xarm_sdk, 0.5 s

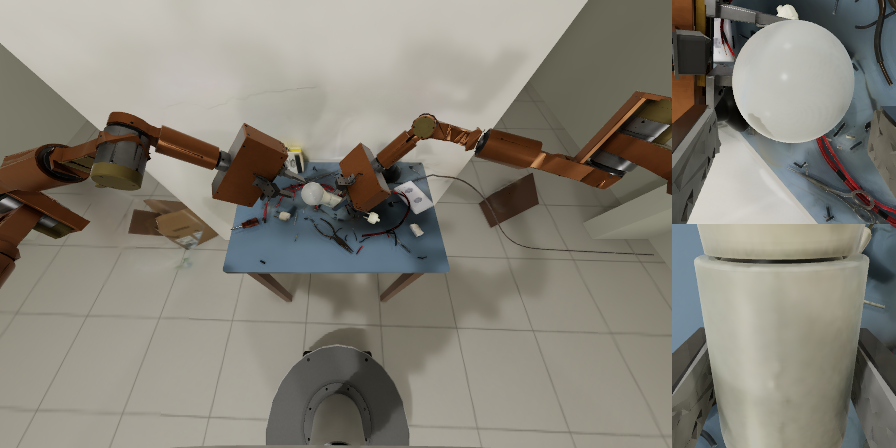R 642 9 135, -18 68 -71, 97 25 -1, 35. L 616 106 236, 18 -68 -71, -31 64 -70, 44. Base. Head 0 62. Camera 299 2 640, 47 0 -88, 0 -100 0
right.set_servo_cartesian([642.5, 8.5, 135.1, -179.4, -44.4, 104.3])
right.set_gripper_position(355)
left.set_servo_cartesian([615.7, 106.1, 235.7, -135.3, -5.3, -159.6])
left.set_gripper_position(446)
base.move(0.0, 0.0, 0.0)
head.move(0.0, 61.9)

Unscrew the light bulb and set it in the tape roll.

right.set_servo_cartesian([642.6, 8.7, 134.9, -179.4, -44.4, 104.3])
right.set_gripper_position(0)
left.set_servo_cartesian([618.2, 98.1, 226.4, -135.0, 0.7, -165.8])
left.set_gripper_position(813)
head.move(0.0, 61.8)
